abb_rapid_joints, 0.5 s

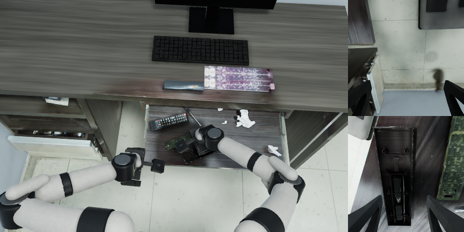R joints -50 30 -70 -89 -25 25 -70, 458 -72 52, -1 -1 -100, 90 44 -1, 55. L joints -54 72 -75 -142 -8 57 -58, 303 171 156, 0 -1 -100, -100 3 0, 89. Camera -38 22 1282, 46 2 -89, 6 -100 1
T_ROB_R: MoveAbsJ [-50.2,30.0,-69.7,-89.2,-25.0,25.1,-69.5], vmax, fine, tool0;
T_ROB_R: g_MoveTo 55.0;
T_ROB_L: MoveAbsJ [-53.9,72.1,-74.6,-141.8,-7.7,57.1,-58.1], vmax, fine, tool0;
T_ROB_L: g_MoveTo 88.8;

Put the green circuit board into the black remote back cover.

T_ROB_R: MoveAbsJ [-50.2,14.4,-66.4,-76.2,-28.9,25.6,-73.2], vmax, fine, tool0;
T_ROB_R: g_MoveTo 56.0;
T_ROB_L: MoveAbsJ [-54.0,71.7,-74.6,-141.9,-7.7,57.5,-58.2], vmax, fine, tool0;
